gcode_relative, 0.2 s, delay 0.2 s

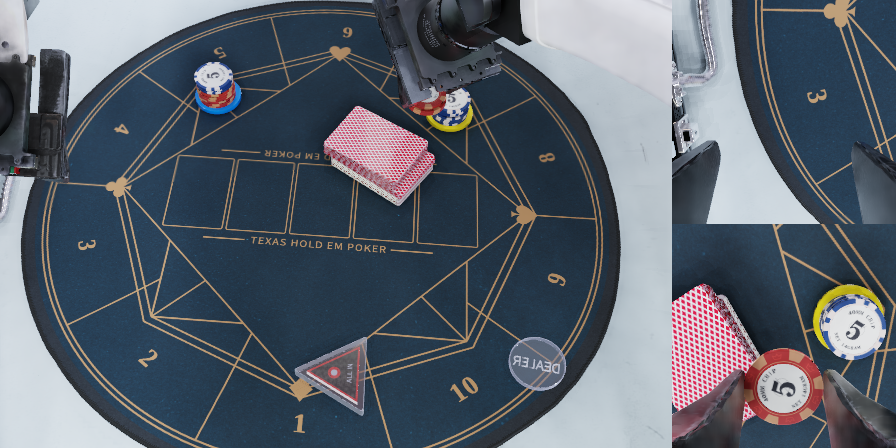R 477 -48 84, 52 27 -81, 45 -89 -1, 39. L 333 305 130, 55 -2 -83, -3 -100 0, 66. Camera -127 16 731, 56 2 -83, 4 -100 0

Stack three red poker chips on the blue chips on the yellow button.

T1 G91 G1 X7.6 Y-5.2 Z-1.9 A-0.2 B0.2 C-1.0 S0.0
T2 G91 G1 X-0.3 Y0.2 Z-0.3 A0.0 B0.0 C0.0 S67.4
